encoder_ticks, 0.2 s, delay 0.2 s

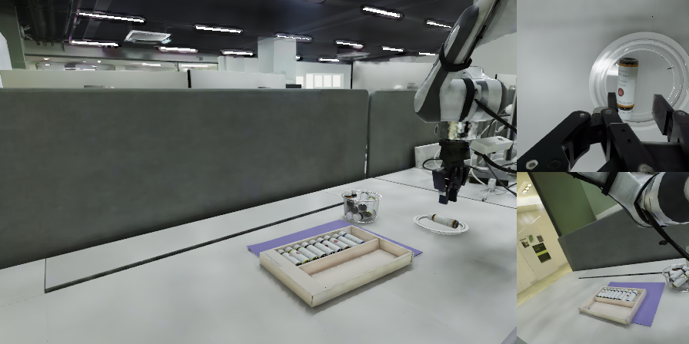R joints -23 39 -15 -106 17 143 -44, 509 -391 81, 0 -1 -100, 11 99 -1, 34. Camera 150 499 354, 80 -55 -22, -57 -82 -2
1786,2497,1879,845,2243,3674,1553,34

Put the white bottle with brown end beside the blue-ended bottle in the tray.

1781,2522,1887,860,2250,3683,1552,34
